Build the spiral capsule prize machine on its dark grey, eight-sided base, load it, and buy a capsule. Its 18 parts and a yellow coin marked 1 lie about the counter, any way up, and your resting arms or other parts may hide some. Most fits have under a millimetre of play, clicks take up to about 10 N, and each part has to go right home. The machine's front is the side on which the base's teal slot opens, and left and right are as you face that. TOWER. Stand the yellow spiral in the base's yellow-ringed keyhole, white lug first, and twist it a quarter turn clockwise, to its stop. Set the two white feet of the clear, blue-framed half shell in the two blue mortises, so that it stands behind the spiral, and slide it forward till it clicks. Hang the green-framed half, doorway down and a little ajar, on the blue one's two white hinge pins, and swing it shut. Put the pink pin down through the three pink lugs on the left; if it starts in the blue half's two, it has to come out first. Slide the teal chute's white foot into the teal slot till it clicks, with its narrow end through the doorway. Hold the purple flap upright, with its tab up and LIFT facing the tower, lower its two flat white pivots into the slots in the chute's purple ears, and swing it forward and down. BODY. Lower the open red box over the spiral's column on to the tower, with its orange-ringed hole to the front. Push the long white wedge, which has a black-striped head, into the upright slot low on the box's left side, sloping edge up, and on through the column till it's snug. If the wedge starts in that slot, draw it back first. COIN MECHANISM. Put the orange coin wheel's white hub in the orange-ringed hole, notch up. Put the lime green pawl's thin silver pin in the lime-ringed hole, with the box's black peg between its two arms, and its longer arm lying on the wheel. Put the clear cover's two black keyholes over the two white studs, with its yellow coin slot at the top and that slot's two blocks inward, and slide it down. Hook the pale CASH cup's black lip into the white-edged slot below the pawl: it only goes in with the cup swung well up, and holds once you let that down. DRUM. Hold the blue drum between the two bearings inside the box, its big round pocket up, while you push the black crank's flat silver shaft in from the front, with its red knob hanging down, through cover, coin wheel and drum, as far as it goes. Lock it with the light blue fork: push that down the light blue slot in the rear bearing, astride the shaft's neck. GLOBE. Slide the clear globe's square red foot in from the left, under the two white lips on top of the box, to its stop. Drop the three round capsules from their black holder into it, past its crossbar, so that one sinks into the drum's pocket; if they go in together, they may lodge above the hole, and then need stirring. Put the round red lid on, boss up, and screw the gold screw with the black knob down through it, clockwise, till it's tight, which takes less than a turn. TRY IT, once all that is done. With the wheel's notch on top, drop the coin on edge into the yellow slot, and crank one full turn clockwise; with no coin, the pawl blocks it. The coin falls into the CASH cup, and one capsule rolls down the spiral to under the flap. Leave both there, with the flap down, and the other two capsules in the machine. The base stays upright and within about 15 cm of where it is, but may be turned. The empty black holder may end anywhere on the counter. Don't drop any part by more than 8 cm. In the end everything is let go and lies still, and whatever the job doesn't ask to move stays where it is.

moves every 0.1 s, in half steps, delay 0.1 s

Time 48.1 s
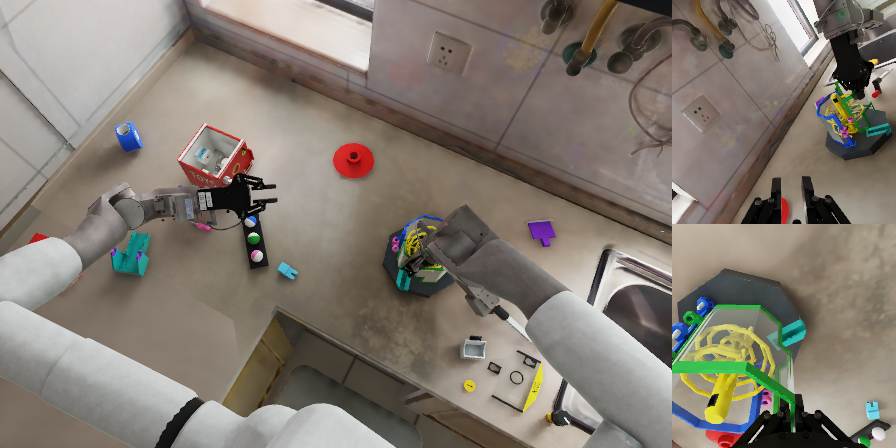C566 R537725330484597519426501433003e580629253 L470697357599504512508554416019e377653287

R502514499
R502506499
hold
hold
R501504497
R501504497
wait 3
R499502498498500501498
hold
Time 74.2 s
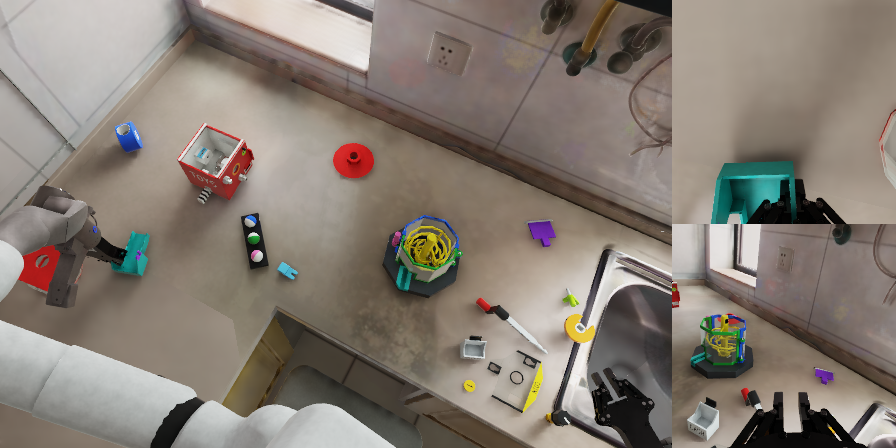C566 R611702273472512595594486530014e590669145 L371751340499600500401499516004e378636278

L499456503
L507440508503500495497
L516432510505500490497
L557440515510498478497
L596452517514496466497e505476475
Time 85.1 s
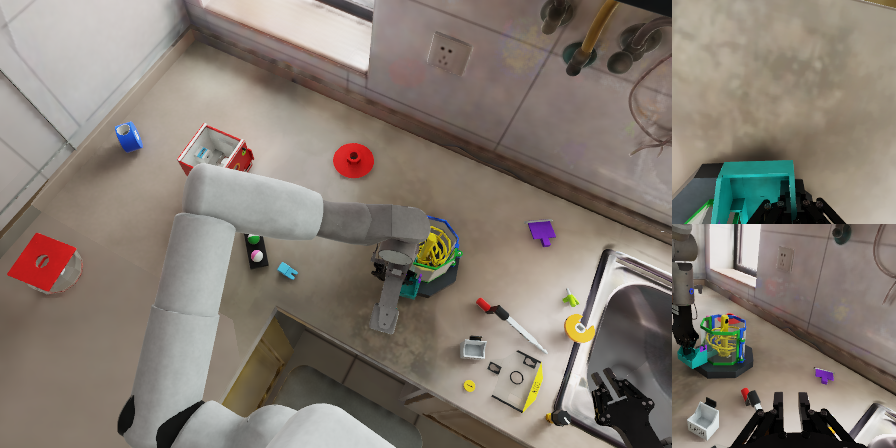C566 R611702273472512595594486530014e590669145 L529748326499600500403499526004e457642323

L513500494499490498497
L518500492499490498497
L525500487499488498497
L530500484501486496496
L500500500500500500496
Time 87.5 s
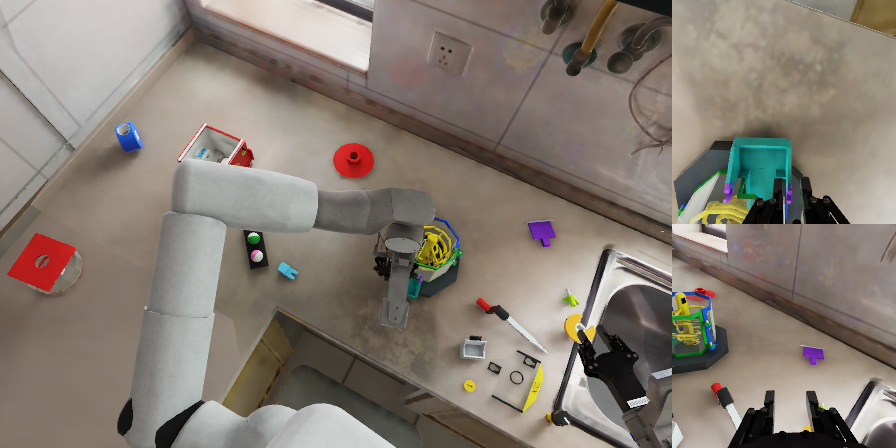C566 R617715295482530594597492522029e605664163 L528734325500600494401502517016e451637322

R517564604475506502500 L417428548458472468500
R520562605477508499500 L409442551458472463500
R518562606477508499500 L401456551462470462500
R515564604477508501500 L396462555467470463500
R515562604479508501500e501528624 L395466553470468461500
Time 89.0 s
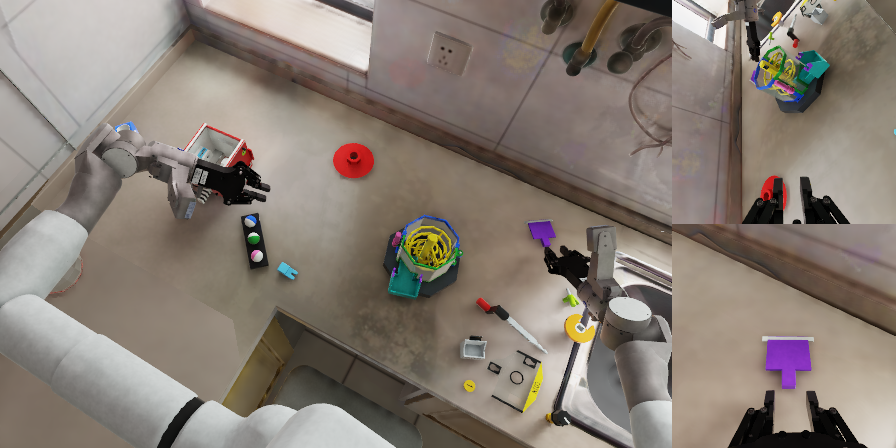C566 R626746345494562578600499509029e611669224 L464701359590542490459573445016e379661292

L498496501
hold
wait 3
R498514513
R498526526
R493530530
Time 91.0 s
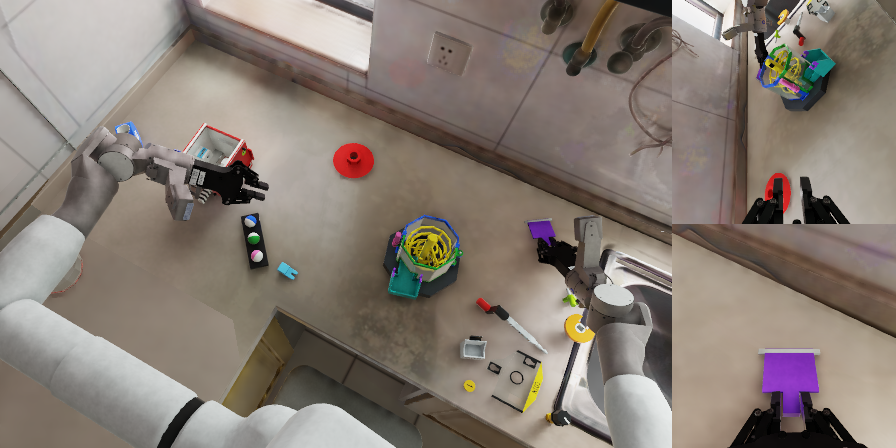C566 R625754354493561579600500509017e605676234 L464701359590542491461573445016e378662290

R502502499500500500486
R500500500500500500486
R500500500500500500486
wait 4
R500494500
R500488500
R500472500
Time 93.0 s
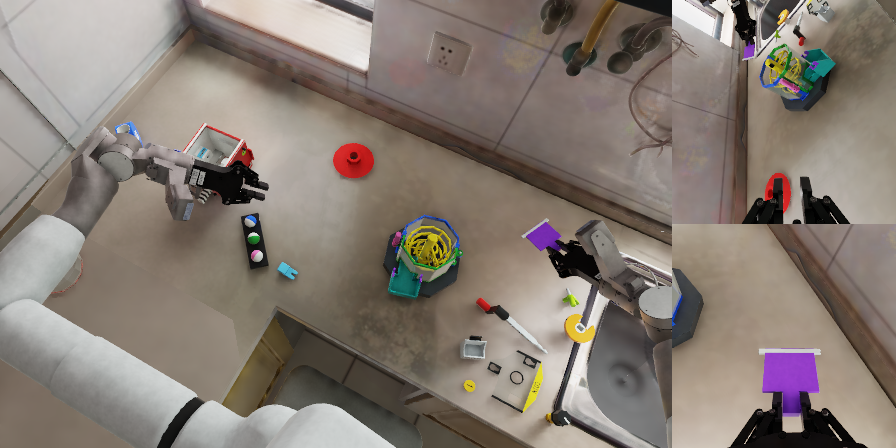C566 R613725338470566569579476557015e614658217 L464701359590542491461573445016e378662290

R442452452505450469490
R437456455505452469490
R434460459504452467490e502482474
R431462464503452465490e500486481
R427460469506452467490
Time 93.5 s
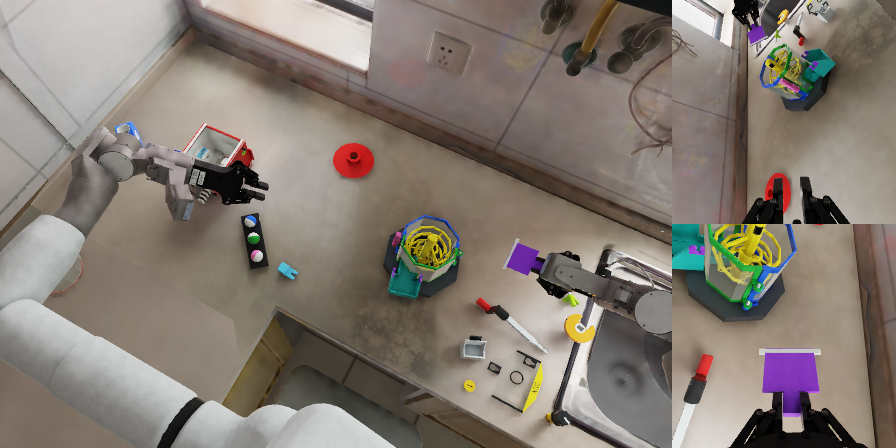C566 R598717325464576554537458583015e614651211 L464701359590542491461573445016e378662290

R424464474507452464490
R425470476507452462490
R422476479504454461490
R421478484503456459490
R420480488505456458490
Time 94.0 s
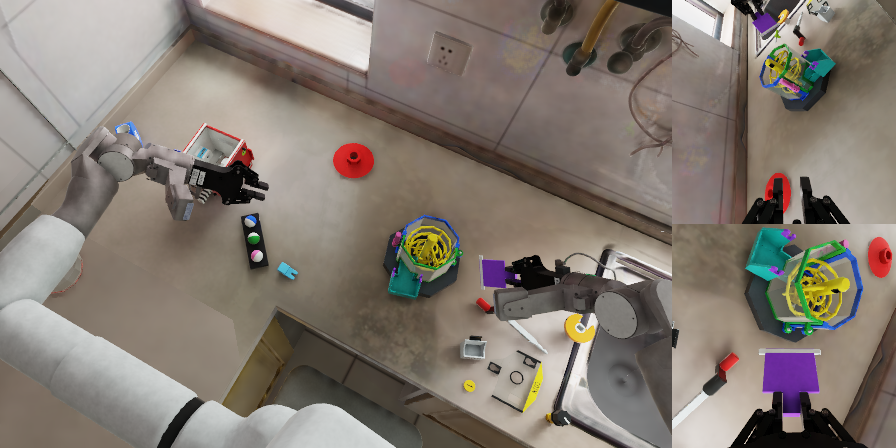C566 R579711318473586543481452586015e613644212 L464701359590542491461573445016e378662290

R419482491507456458490e486478534
R418486495507456456490e483478544
R414488501507456458490
R414492507507458456490
R417492510508460455490
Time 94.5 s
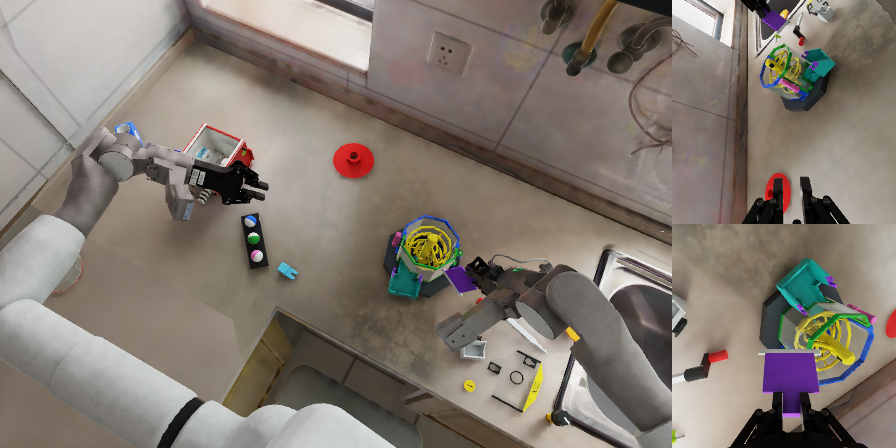C566 R561709318493591541435465568015e607636224 L464701359590542491461573445016e378662290

R416498515510460453490
R418504519510460453490
R421516522510460453490
R428524524510462455490
R444536521508468460490
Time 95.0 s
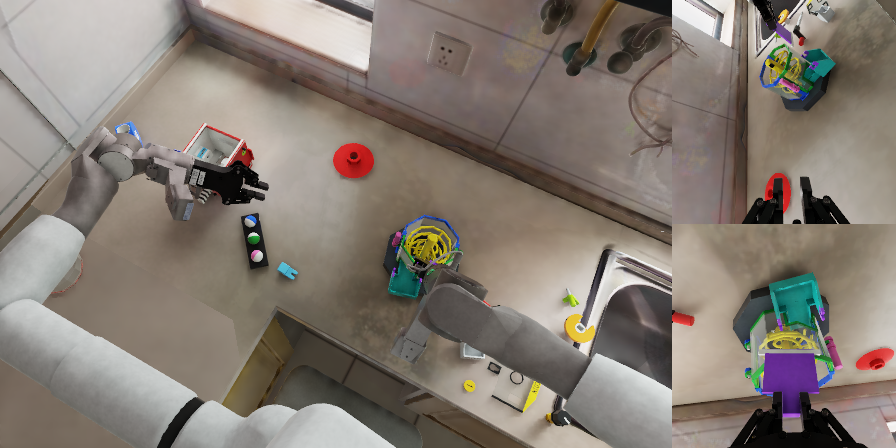C566 R543710323513586550410489542015e594628240 L464701359590542491461573445016e378662290

R460542519508472466490
R483538512505482477490
R492532502502490487490
R498518501500496494490e484496509
R497508499e489492504
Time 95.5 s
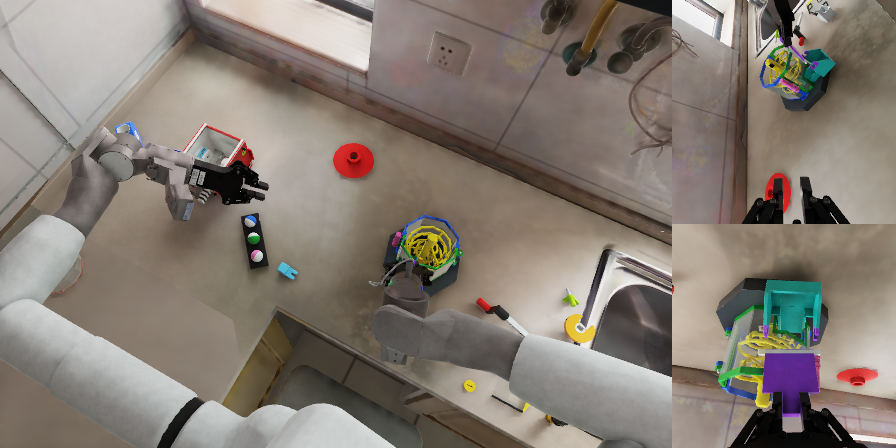C566 R537719327522579557404508525015e582627251 L464701359590542491461573445016e378662290

hold
R501496502
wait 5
R503504501496500501490
R503508503492498502490
R505508503492500502490
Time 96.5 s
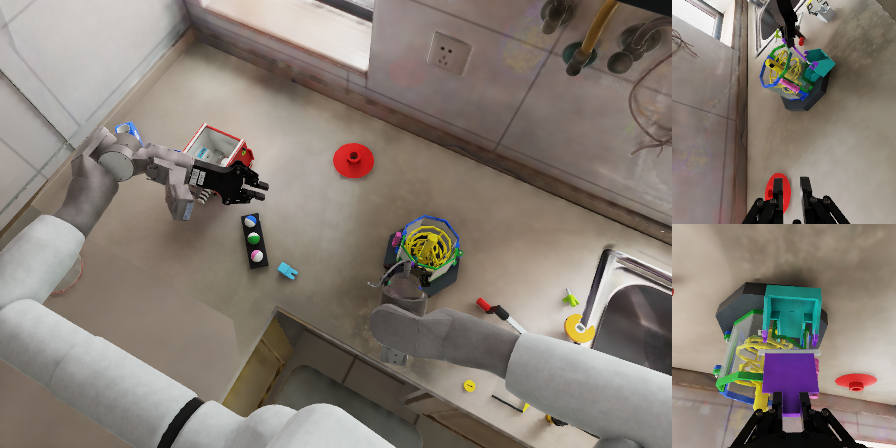C566 R537719327522580556403509524015e581627251 L464701359590542491461573445016e378662290

R504510501
R503512501496500501490
R500512500
R500510500
R498508501
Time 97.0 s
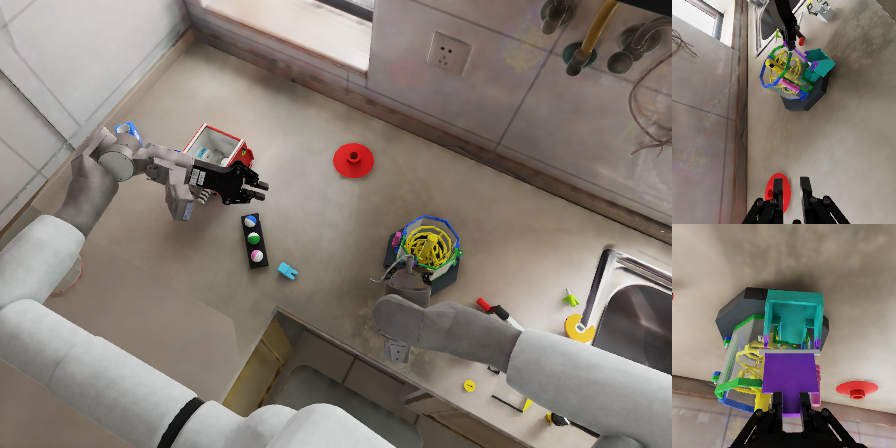C566 R537721327521582553403509524016e582628252 L464701359590542491461573445016e378662290

R496506501
R496506501
R498508501
R502508499501500504490
R504510499502500508490
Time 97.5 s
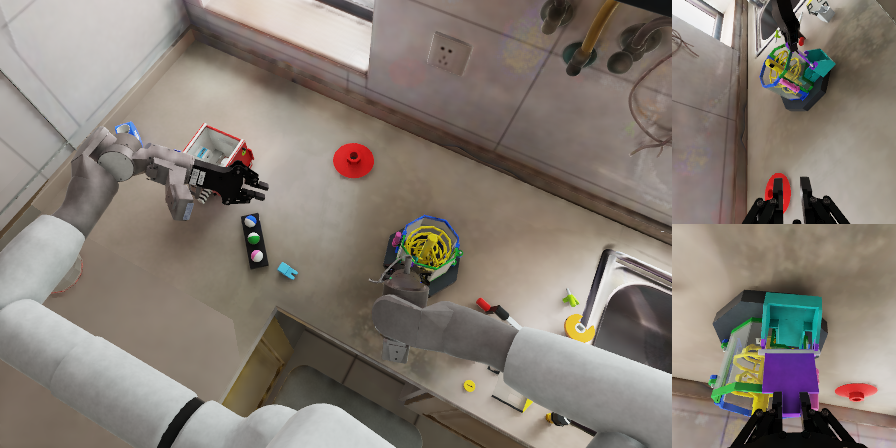C566 R537723327520582553403508524016e582629252 L464701359590542491461573445016e378662290

R505510496503500510490
R507512496501500510490
R500500500500500500490
R500500500500500500490
R496500501
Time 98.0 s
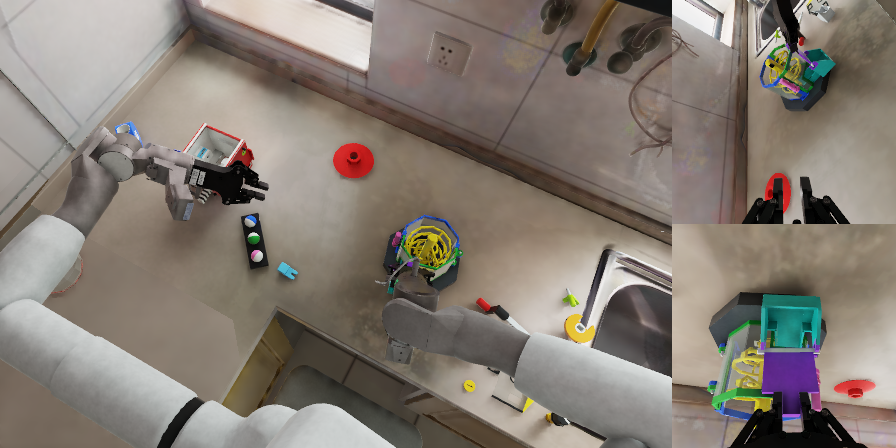C566 R538723327516582555403503524015e584629251 L464701359590542491461573445016e378662290

hold
hold
R499496498499500498490
R499492496498500494490
R497490497498500494490
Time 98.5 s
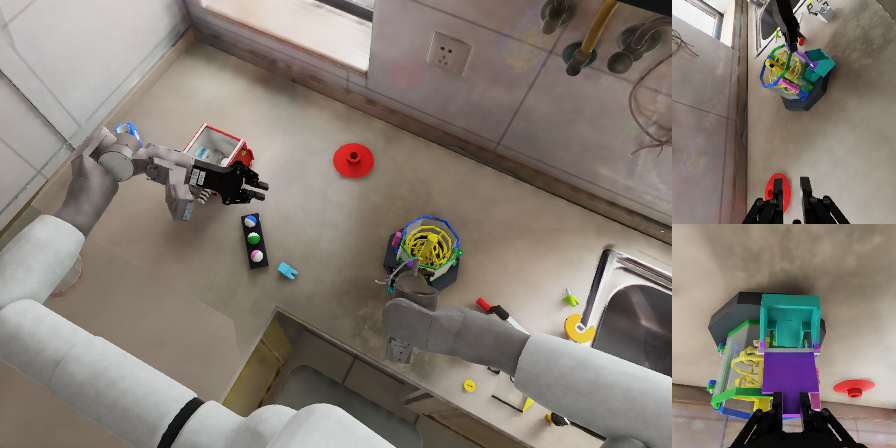C566 R538723327517582554403505524015e584629251 L464701359590542491461573445016e378662290

R496488499498500494490
R497488497498500492490
R496496499
R496502501
R498506501
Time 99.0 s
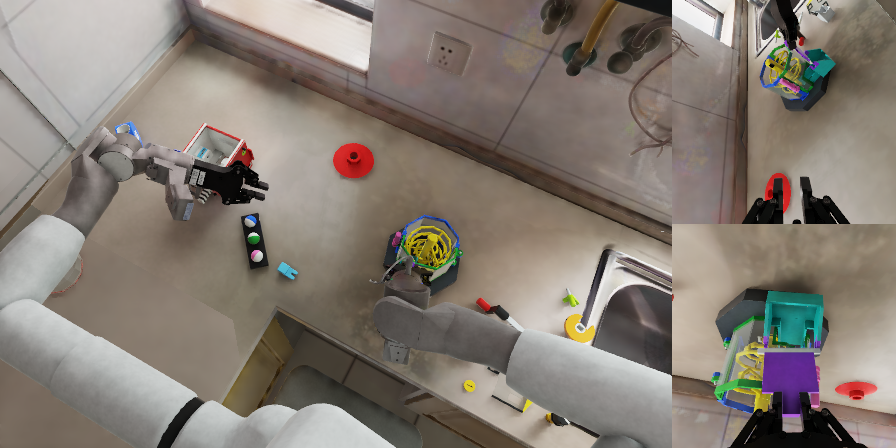C566 R537721327521582553403509524015e582628252 L464701359590542491461573445016e378662290

R498506501
R498506501
R496506499
R497508499499500503490
R499510498
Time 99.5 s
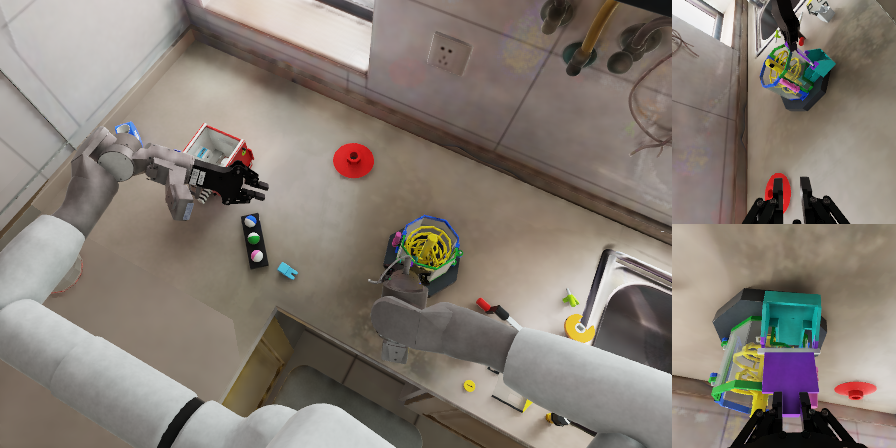C566 R536722327521582554403509524015e582628252 L464701359590542491461573445016e378662290

R503512497500500506490
R503512497501500508490
R507510496501502508490
R507510496501500508490
R507510496502500508490
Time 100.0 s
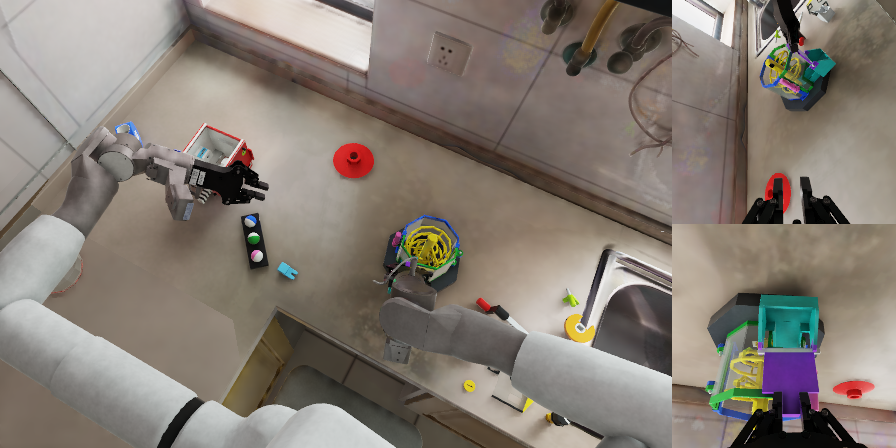C566 R537724327515582555403502524015e584630251 L464701359590542491461573445016e378662290

R504510494
R501508496
R499504498
R499504498
R499504498
R501504497
hold
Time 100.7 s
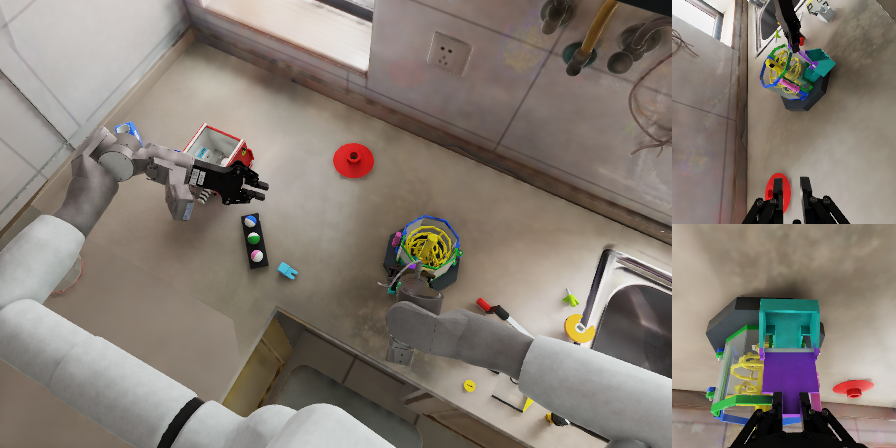C566 R538725327514582555403500524015e586631250 L464701359590542491461573445016e378662290

hold
R498502492514500498490
R496502487527500493490
R495506478531498492490
R494508477530498490490
R494510477517500494508
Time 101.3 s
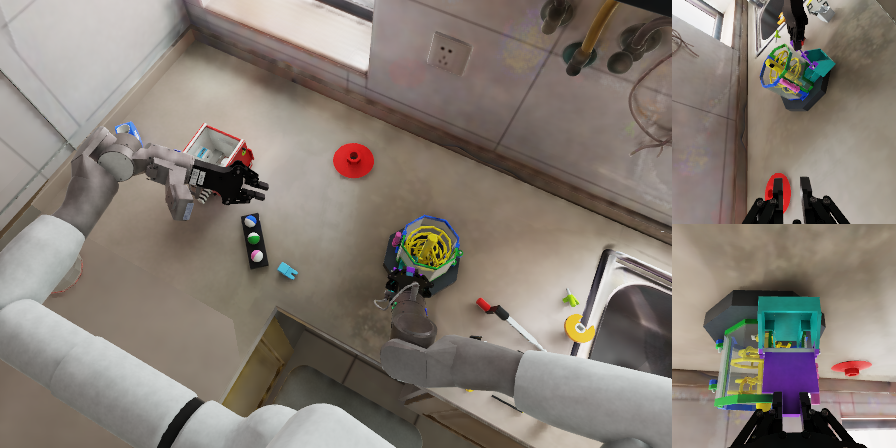C566 R538725325518567572403500524015e585631251 L464701359590542491461573445016e378662290

R493512477
R494512477
R493516473
R492524469
R490528470
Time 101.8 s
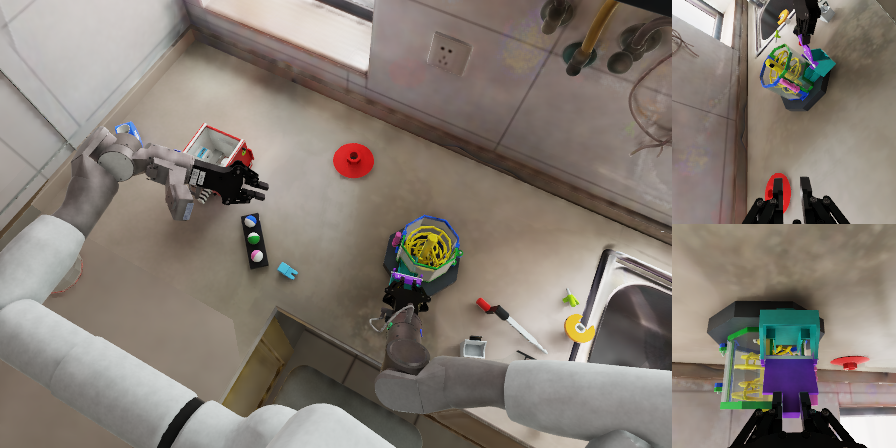C566 R536727319518565574403499525016e583633253 L464701359590542491461573445016e378662290

R491532471
R494534475
R496536480e499532515
R496538482e499536515
R496540489
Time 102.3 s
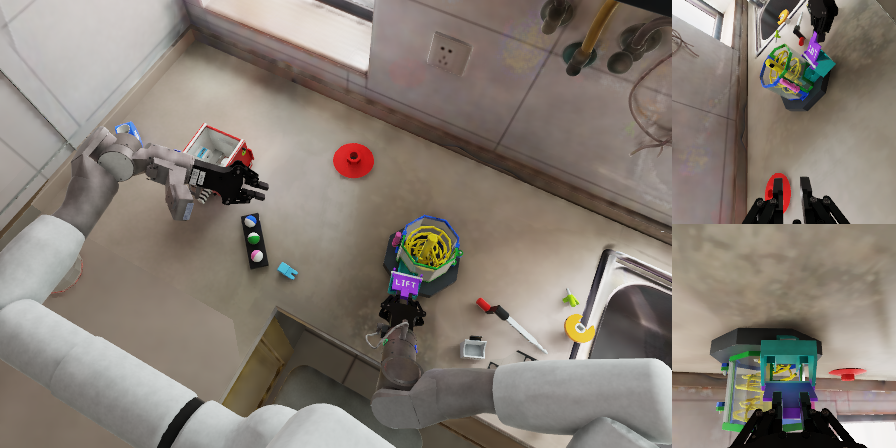C566 R535734315518565574403500524016e582637256 L464701359590542491461573445016e378662290

R498540492
R500538500
R501538504
R503536510e508546506
R504534511e514550504
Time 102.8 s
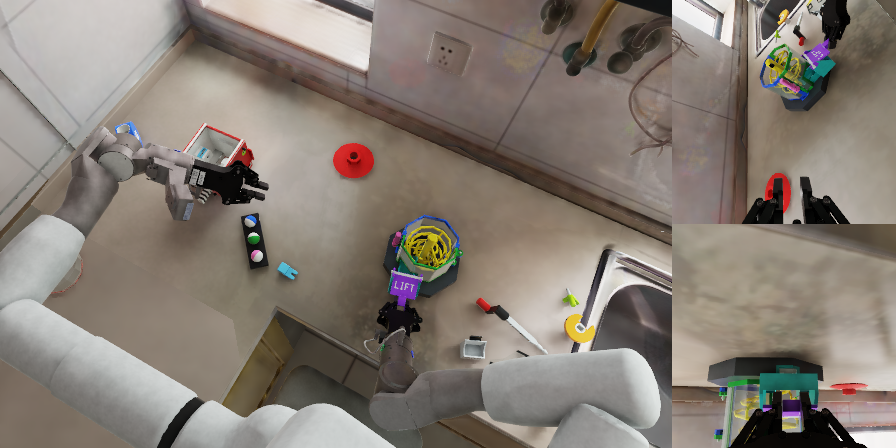C566 R535744314518565574403501523016e581644260 L464701359590542491461573445016e378662290

R502522508
R501508502
hold
hold
hold
R501500502502500499514
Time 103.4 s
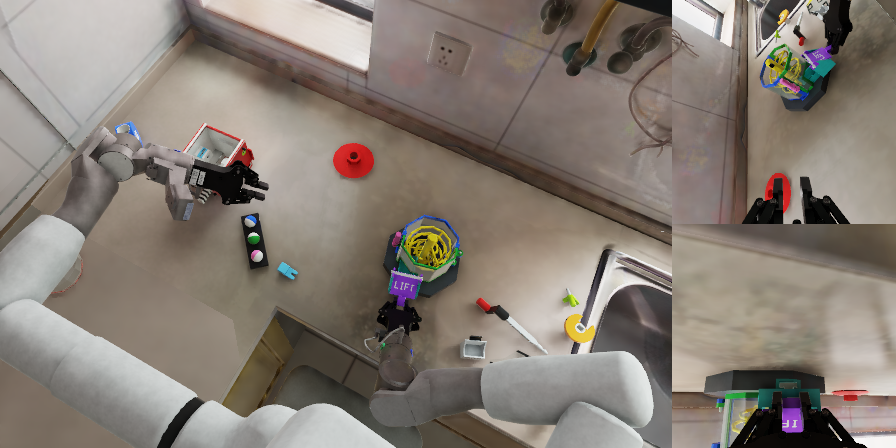C566 R535747315518565573403500524016e582649260 L464701359590542491461573445016e378662290

R501500502502500499512
R500500500500500500508
hold
hold
hold
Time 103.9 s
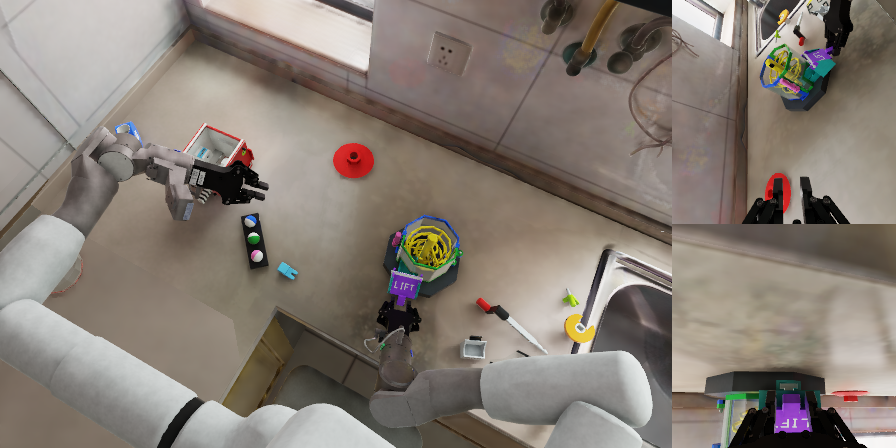C566 R535747315518565573403500524027e582649260 L464701359590542491461573445016e378663290

R499494498 L498502501497494499500
R498490492 L494504502493488498500
R493480479 L479514507484474497512
R490472470 L466524511480462496512
R490462457494502508500e528480476 L451536510475454495508
R492452450490504516500e546472460 L444540510473450494500
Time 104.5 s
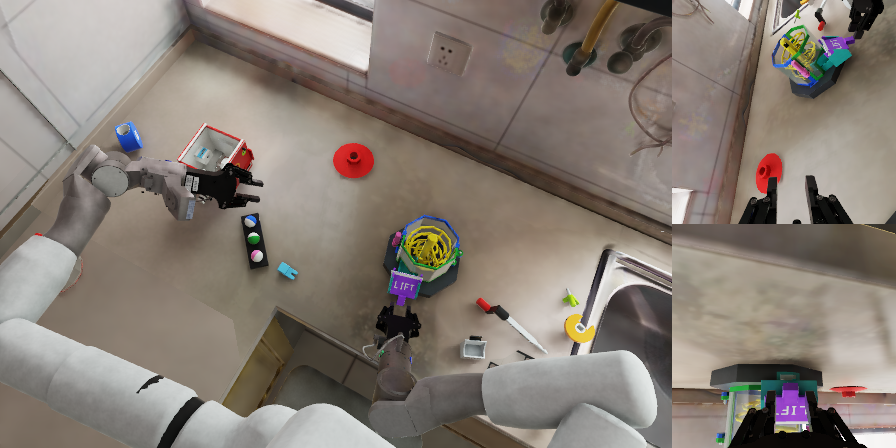C566 R534743310518566573403500525027e584647257 L459704361592540506476566429027e374666281

R512448452479512532500 L438544510471448495500
R526448456471516545500 L435544509471450495500e485500427
R546446472473522551500 L434546509471450495500e487484435
R550450479473522551500 L431550508470450497500
R558454483473522551500 L432550505470450497500
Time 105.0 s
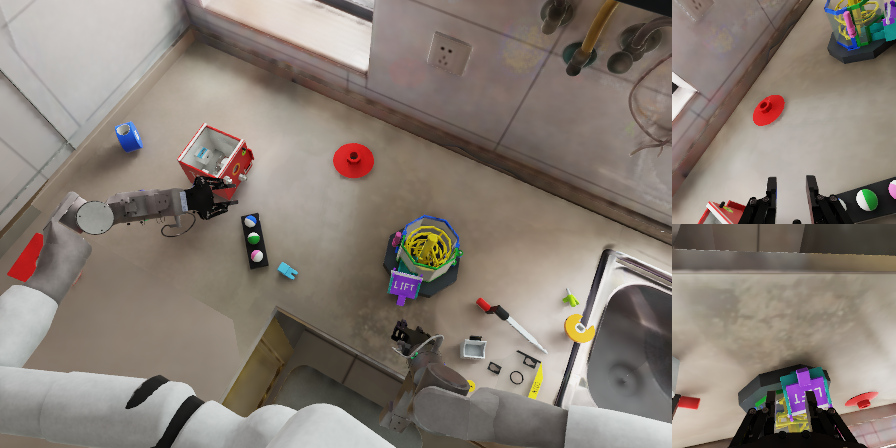C566 R539733297496587550413473540027e606644230 L441717366582542540520543412027e370669262

R562456490473522551500 L433546507472448497500
R565460493472524549500 L433546507472448497500e497466465
R568460495474524549500 L435546507471450495500e497456478
R568462495474524550500e514538426 L436556504470452497500
R572466493475526552500e508538441 L437554508470450497500
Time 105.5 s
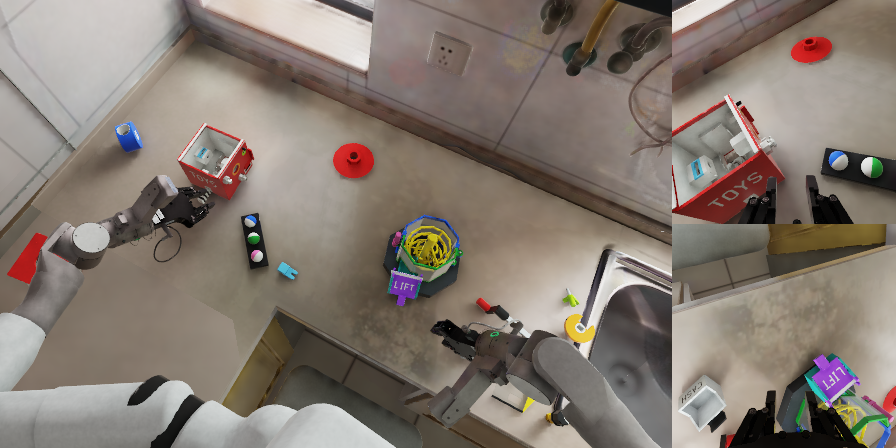C566 R551724292465589530436454562027e614648205 L426727369562551560558522422027e369665254

R571472492478526554500 L444554516472450497500e500478513
R572472489477528552500 L450558521472452497500e500476532
R576474488479530551500 L470562525474460498500
R578474487483530552500 L483556533480466498500
R582474486487534551500 L498542526487480498500
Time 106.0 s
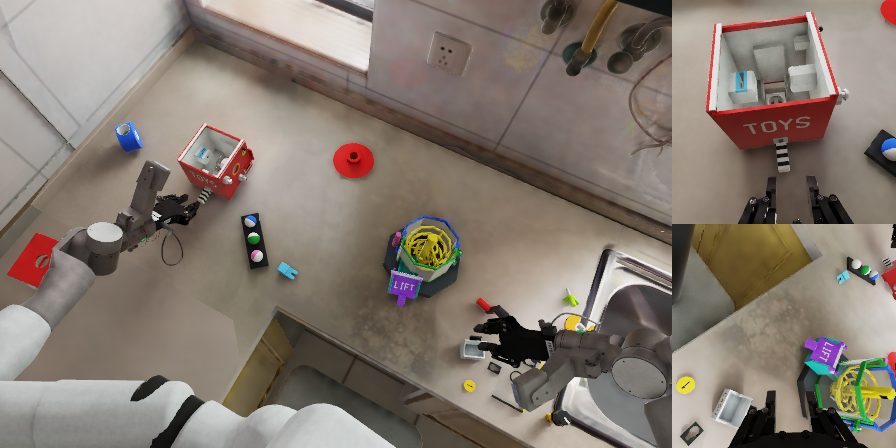C566 R567714289432569526478447582027e615655194 L413741375536565567587503450027e369662259

R582474486489536550500 L506526519494492500500e505492542
R585472483493538549500 L503512510e504488526
R589474481497542547500 L501508502
R592470480505548541500 L496504499
R596468477509550535500
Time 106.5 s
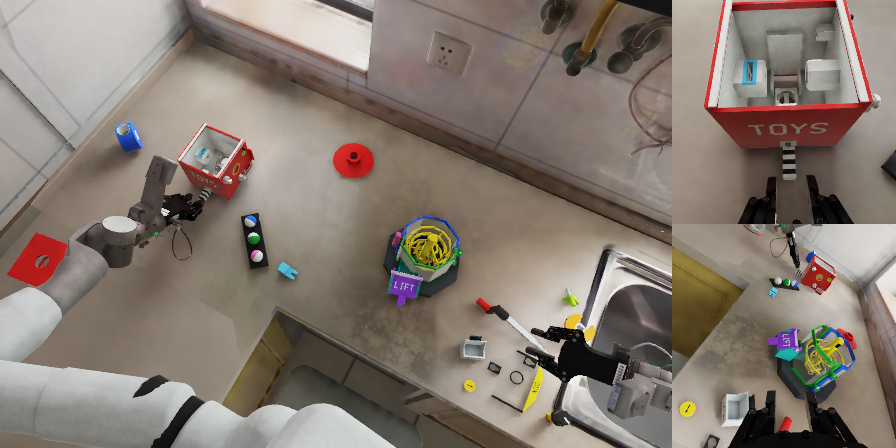C566 R587705286421536549529452583027e613660182 L414745378532567567590501456027e370661266

R597460475518552528500
R599460474521554520500
R580464474525546511500
R560472478526536502500
R531484486518522498500
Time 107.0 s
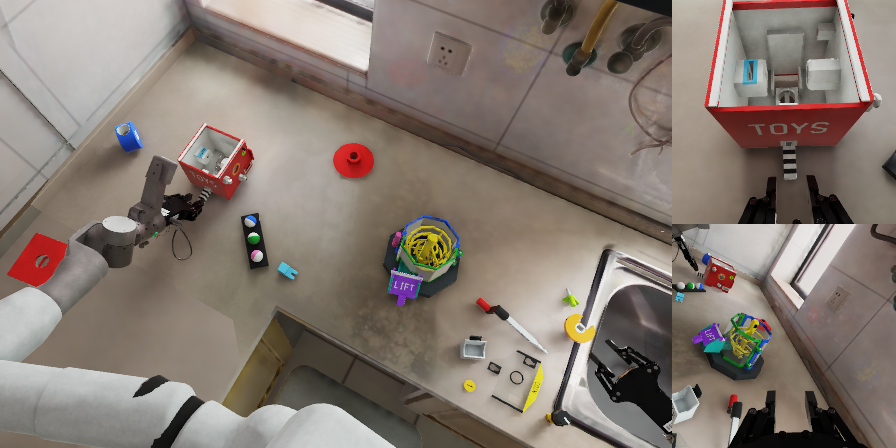C566 R611695281445510583568448551027e606664164 L414745378532567567590501456027e370661266

R514496491510512499500
R501498497504504499500e498490494
Re500490500 Le502490506
R496504499 Le502490506
R496504499
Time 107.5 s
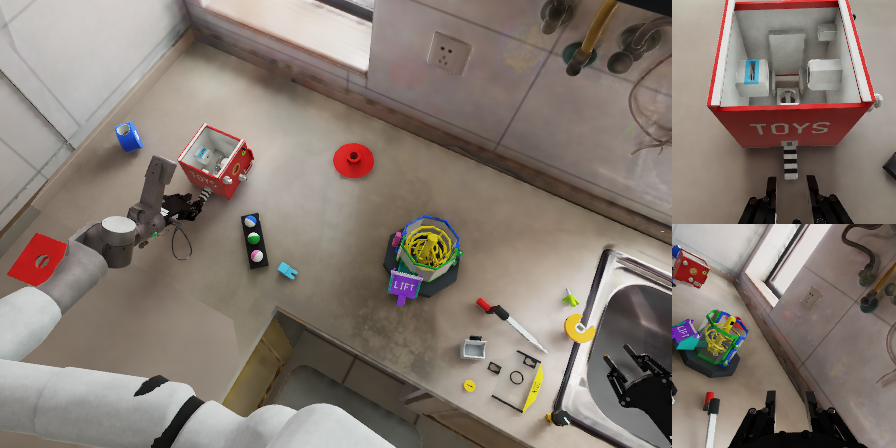C566 R614693280453505588571444542027e604663160 L414746378532567567590501456027e370660267

hold
hold
hold
hold
hold
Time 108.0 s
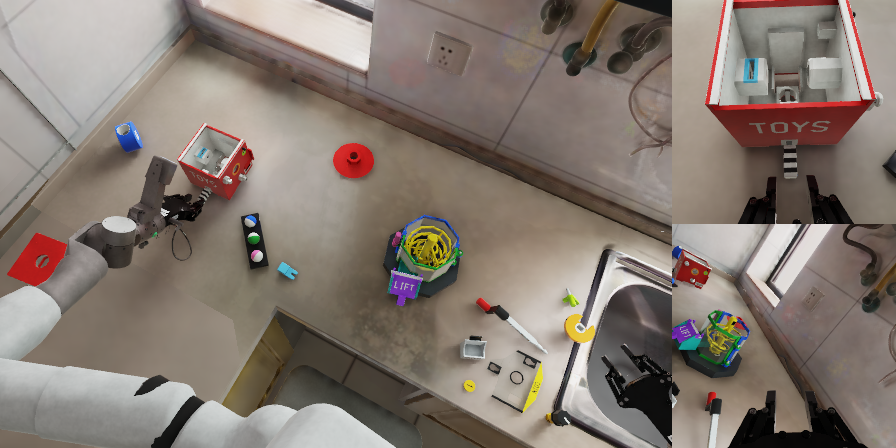C566 R614693280452505588571444542027e604663160 L414746378532568566590501456027e370660267

hold
L506510513
L513522525498502501500
L515530527
L514526525
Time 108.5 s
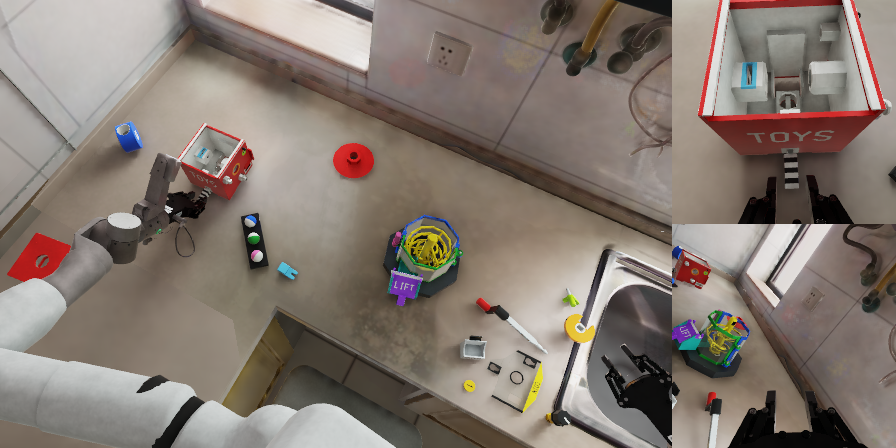C566 R614693280452505588571444542027e604663160 L416749382532568566590501455027e371661272

L511524522
L509522520
L504514511
L501506502
L499502498498500501473
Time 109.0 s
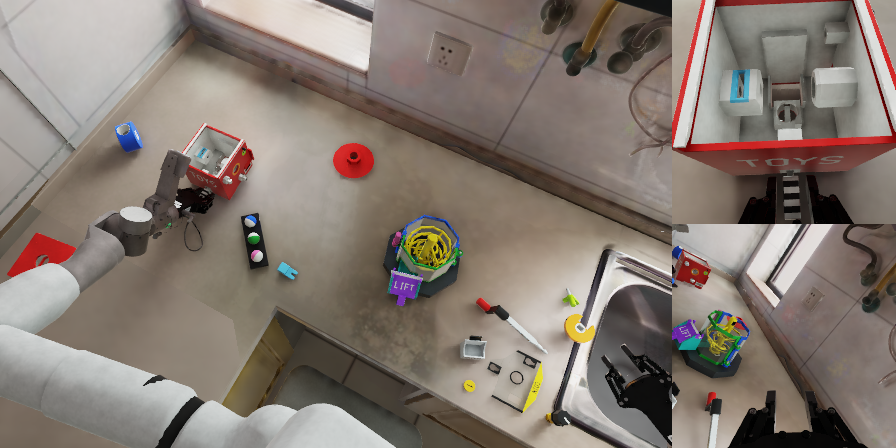C566 R614693280452505588571444542027e604663160 L418752386532568566589501455027e373661279

L499502498498500501473
L500500500499500498483
L500500500499500498487
L500500500500500500487
L500500500500500500487
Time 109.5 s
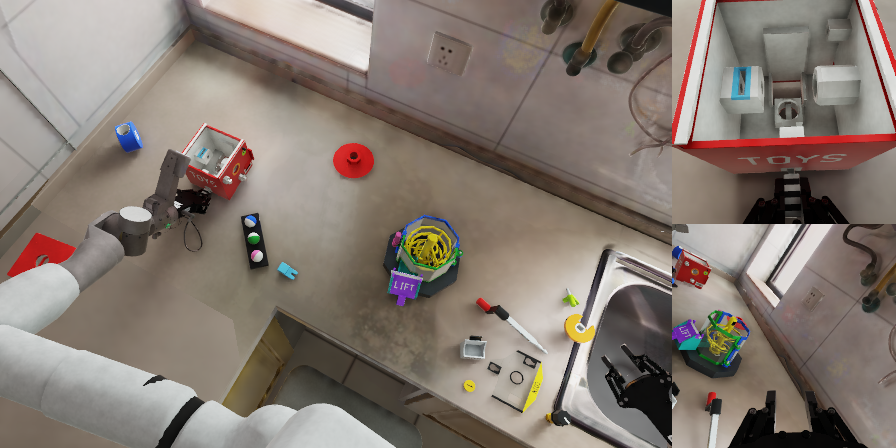C566 R614693280452505588571444542027e604663160 L417753386532568565589500455014e373661279

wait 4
L499500498
L499500496
L498500494
L496500493
L496500493498500501490
L496500493
L498498494
L498500492
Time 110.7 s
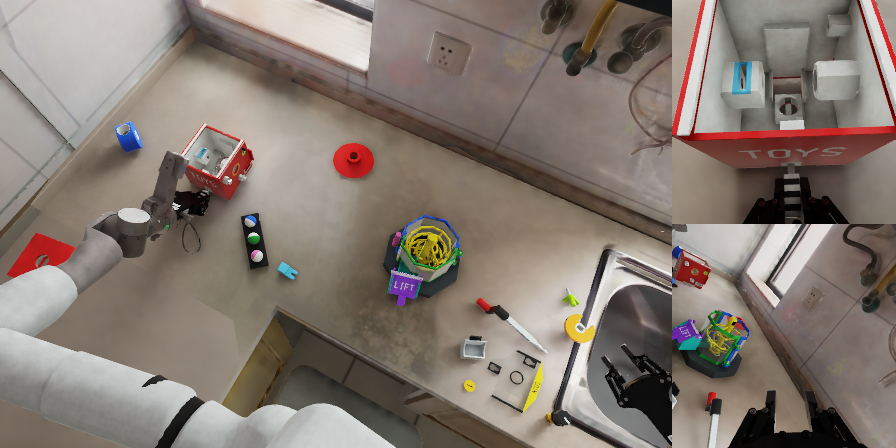C566 R614693280452505588571444542027e604663160 L417753384532569565590500455014e373661278

L498500492
L496500493498500501490
L496500493
L498498494
L498500494
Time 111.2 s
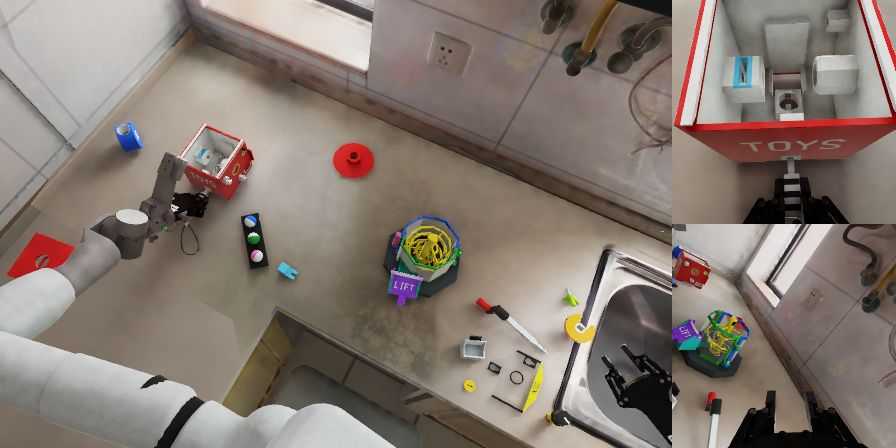C566 R614693280452505588571444542027e604663160 L416753383532570564590500456014e372661276

L496500495
L496500493
L496500493498500501490
L498500492
L498498494
